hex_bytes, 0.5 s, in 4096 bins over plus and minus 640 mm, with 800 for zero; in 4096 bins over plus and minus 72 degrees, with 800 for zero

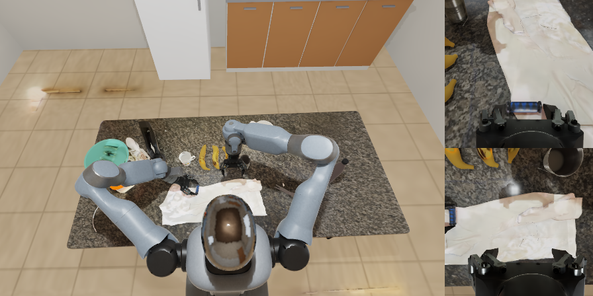R 46 1085 472, 1 96 -28, 100 -1 2, 87. L -154 1260 468, 57 82 -6, -10 0 -99, 63. Camera 1280, -1 86 51, 100 1 0

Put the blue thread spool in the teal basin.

80080080080080080028C8157FD7DE800800800D95
